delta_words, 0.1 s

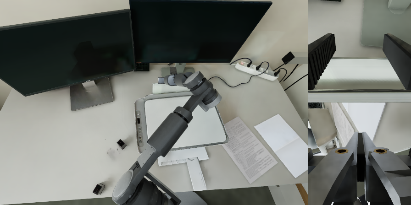R 866 714 13, -82 39 41, 26 90 -34, 0. L 104 572 453, -7 79 61, 99 -1 13, 56. Camera 770, 5 87 48, 100 -6 0

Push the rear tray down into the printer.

R right 0 L left 3 down 10 near 4 tipaway 0 open 3
